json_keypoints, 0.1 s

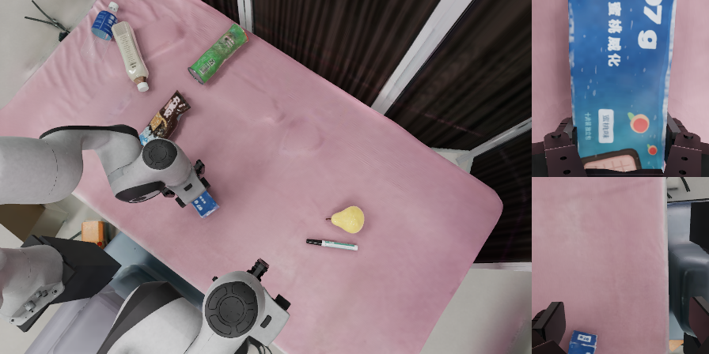R 329 -242 316, 0 2 -100, -100 0 0, 85. L 445 68 33, 0 0 -100, -97 23 0, 49. Camera 401 -252 1200, 16 13 -98, 61 -79 0
{"right": {"points": [329.2, -244.8, 435.9, 382.0, -242.5, 316.0, 277.0, -242.2, 315.8]}, "left": {"points": [445.1, 68.2, 153.3, 411.5, 76.4, 33.4, 478.6, 60.4, 33.3]}}

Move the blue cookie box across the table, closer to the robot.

{"right": {"points": [339.4, -250.2, 428.3, 391.9, -247.2, 308.4, 286.9, -248.6, 308.3]}, "left": {"points": [441.7, 70.5, 155.4, 390.7, 82.9, 35.4, 492.9, 58.9, 35.4]}}
